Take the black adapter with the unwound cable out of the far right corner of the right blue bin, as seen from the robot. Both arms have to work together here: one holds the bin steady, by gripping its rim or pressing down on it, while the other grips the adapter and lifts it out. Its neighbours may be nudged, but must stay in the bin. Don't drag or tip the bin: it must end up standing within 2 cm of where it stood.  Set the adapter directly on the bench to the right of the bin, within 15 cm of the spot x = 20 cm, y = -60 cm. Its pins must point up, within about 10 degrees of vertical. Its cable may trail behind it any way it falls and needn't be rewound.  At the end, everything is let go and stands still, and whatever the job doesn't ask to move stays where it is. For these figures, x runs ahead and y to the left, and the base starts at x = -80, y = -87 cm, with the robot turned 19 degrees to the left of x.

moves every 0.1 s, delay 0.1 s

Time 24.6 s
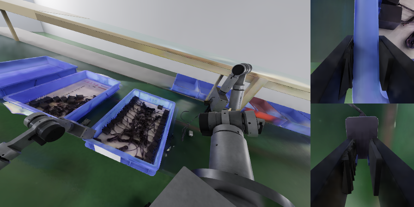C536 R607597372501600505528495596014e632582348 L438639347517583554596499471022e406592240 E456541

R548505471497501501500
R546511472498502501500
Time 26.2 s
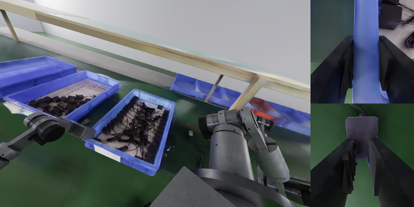C536 R645647350500600501529499596014e632596285 L438640347517583554596500471022e406592240 E456541

Re503496499
Re503495499
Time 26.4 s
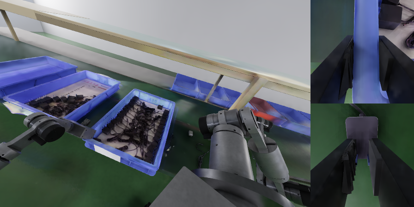C536 R645648350500600501529499596014e632596285 L438640347517583554596500471022e406592240 E456541

hold
hold
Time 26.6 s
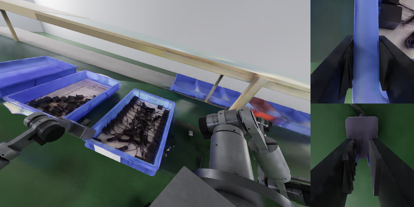C536 R645648350500600501529499596014e632596284 L438640347517583554596500471022e406592240 E456541

hold
R500500499499500500519 L500499500500500500525
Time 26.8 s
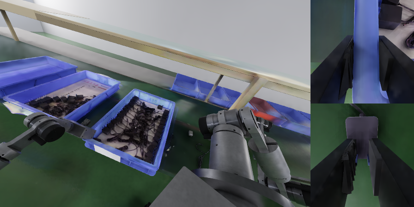C536 R645648350500600501529499596014e632596285 L438640347517583554596500471022e406592240 E456541

R500500500499500500519 L500499500500500500525
L500500500500499499505
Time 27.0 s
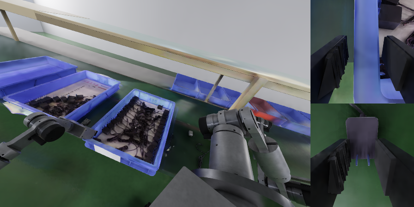C536 R645648350500600500529500596030e632596285 L437639347517583554595500470044e406592240 E456541

hold
hold
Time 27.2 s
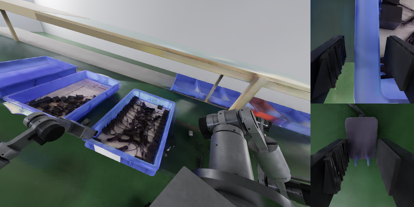C536 R645648350500600500529500596032e632596285 L437639347517583554596500470047e406592240 E456541

hold
R500490500 L499491496
R500480500 L498481493
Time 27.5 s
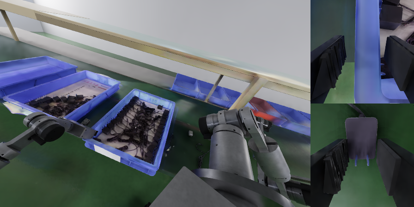C536 R645647350499600499529501596032e633595285 L437638347516583553596500471047e405592239 E456541

R500473500 L497474491
R501469500 L497470489
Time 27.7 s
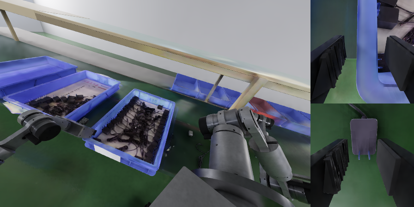C536 R644641350499600499529501596032e635593286 L436633344516583553596500471047e403592239 E456541

R501473501 L498474491e485489501
R501479501 L498479494e486488502
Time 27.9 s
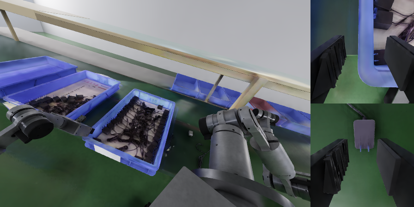C536 R645635350500600499529501596032e637590287 L436627342517583554596499471047e401590239 E456541

R501489501e505490499 L497489497
R501497501e503494497 L500498500
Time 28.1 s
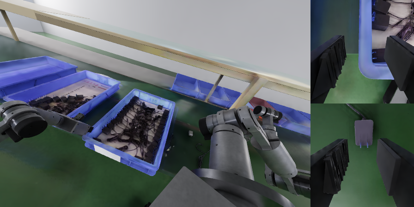C536 R645632350500600500529500596032e638588288 L435624342517582554596500471047e399588240 E456541

L500500500
hold
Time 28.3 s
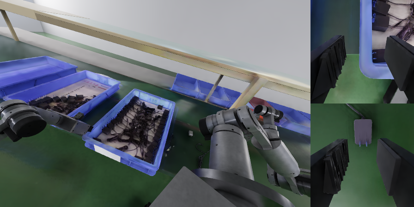C536 R645632350500600500529500596032e638587288 L435624342516582554596500471047e399588240 E456541

hold
hold
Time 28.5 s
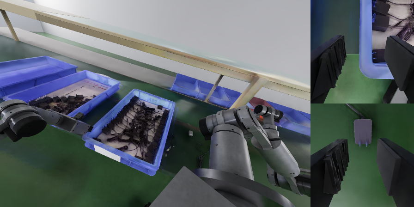C536 R645632350500600500529500596032e638587288 L435624342516582554596500471047e399588240 E456541

hold
hold
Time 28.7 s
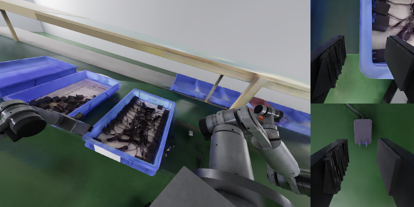C536 R645632350500600500529500596032e638587288 L435624342516582554596500471047e399588240 E456541

hold
hold
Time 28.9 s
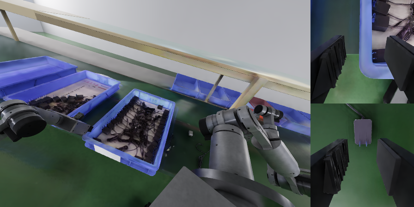C536 R645632350500600500529500596032e638587288 L435624342517582554596500471047e399588240 E456541

hold
hold
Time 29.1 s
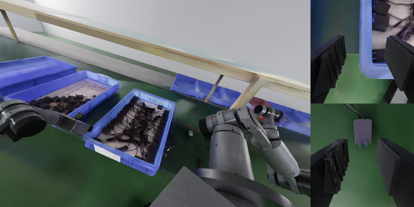C536 R645632350500600500529500596032e638587288 L435624342517582554596500471047e399588240 E456541

hold
hold
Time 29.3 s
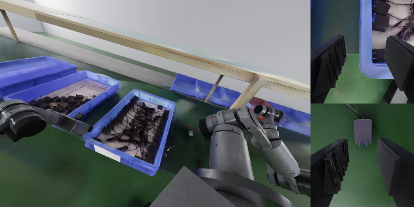C536 R645632350500600500529500596032e638587288 L435624342517582554596500471047e399588240 E456541

hold
hold
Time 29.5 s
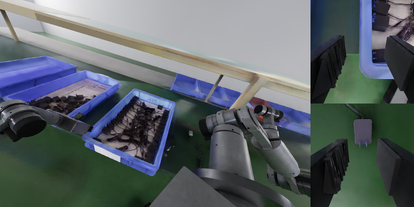C536 R645632350500600500529500596032e638587288 L435624342517582554596500471047e399588240 E456541

done
